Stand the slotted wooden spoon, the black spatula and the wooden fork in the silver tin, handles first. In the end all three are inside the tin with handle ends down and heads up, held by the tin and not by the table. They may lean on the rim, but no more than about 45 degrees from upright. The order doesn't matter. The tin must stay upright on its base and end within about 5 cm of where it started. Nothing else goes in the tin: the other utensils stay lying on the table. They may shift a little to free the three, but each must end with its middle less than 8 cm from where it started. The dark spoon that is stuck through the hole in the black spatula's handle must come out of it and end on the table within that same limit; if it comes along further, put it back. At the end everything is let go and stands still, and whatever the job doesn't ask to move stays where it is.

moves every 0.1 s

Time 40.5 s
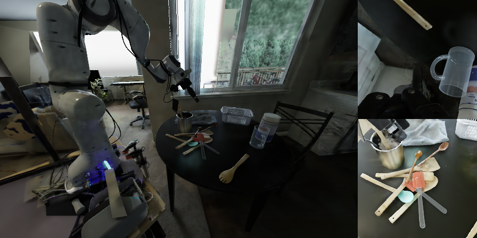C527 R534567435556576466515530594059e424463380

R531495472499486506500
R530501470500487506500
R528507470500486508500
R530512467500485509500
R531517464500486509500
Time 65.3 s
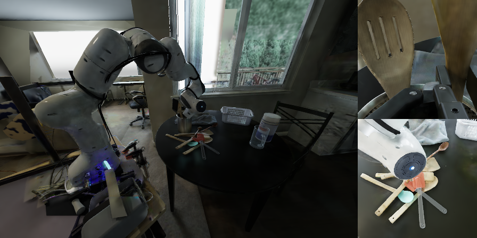C527 R515599492481536591598500521021e469493373

R506519499
R506518499
R506518499
R506518498
R505516499
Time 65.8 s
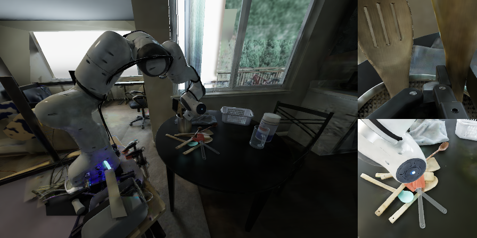C527 R516602492481536591598500521021e470496373

R505513499
R505510499
R505509499
R505508499
R504507500
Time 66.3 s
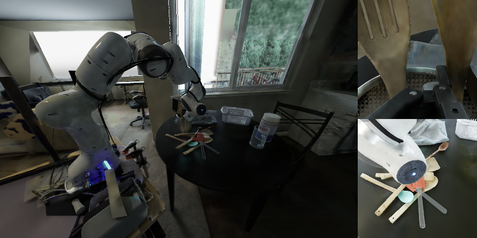C527 R516604492481537591598499520021e471496373

R502505500
R501503500
hold
hold
hold
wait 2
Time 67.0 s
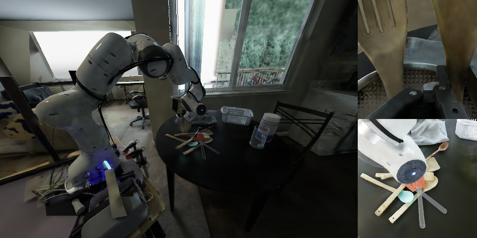C527 R517606492482538591598499520021e471497374

R500499500501499500518
R500499500501499500518
R500499500501499500518
R499499500500499501511
hold
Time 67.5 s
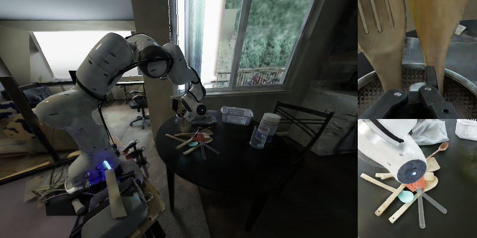C527 R517605492482538591598498520039e471497374

hold
hold
hold
hold
hold
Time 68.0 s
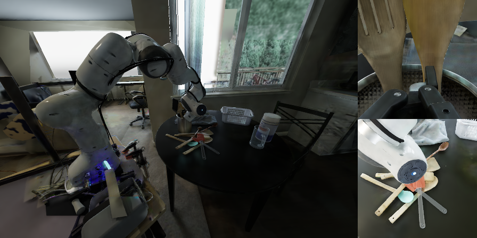C527 R517605492482538591598498521039e471497374

hold
hold
R503487484
R506474470
R509459456
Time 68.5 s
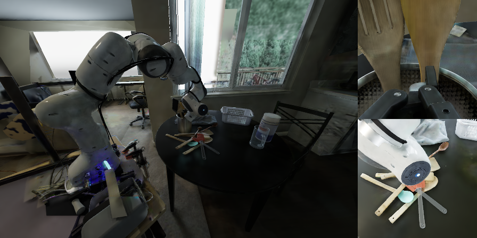C527 R519603489481537591598499521039e470495372

R508447445
R503440440
R499437439
R492454454497500499500
R488473470496500499500
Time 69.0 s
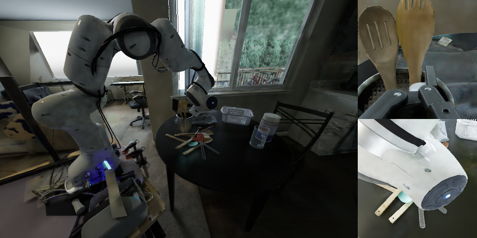C527 R525583472481535592598498521039e463483363

R484489484496500500500
R484498492497500500500
R487500495
R490499495
R493498496
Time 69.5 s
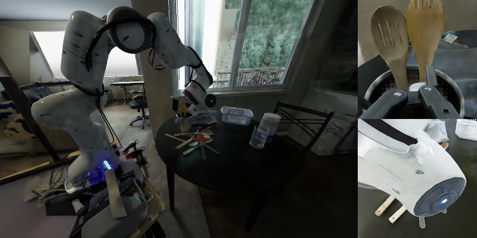C527 R522583470480537591598500521039e460480363

R496496497
R499497498
R502498499
R503500500
R504501500
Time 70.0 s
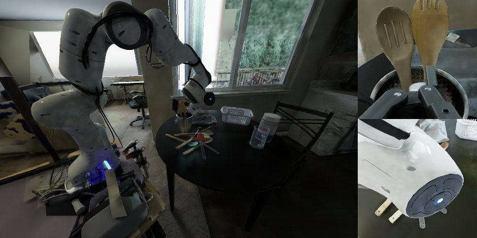C527 R521581469481538590598499521039e457478363

R503502501
R503502501
R502502501
R501502502
R501502502
R501501502
R501501502
R501501502
R501501502
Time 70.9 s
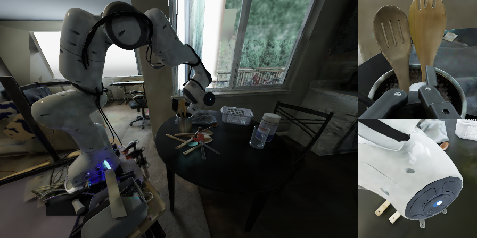C527 R521582469482538591598499520039e457478363

R501501502
R501501502
R501500502
R501500502
R502499502
R502499502
R502499502
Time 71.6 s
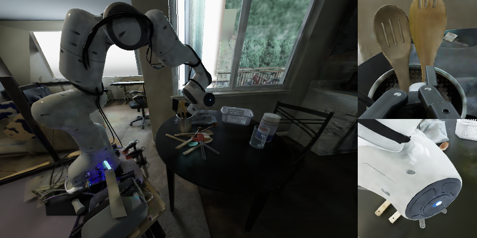C527 R521582469482538591598499520039e458478363

hold
hold
hold
hold
hold
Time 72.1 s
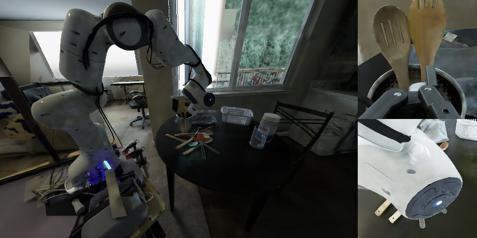C527 R521582469482538591598499520039e458478363

done
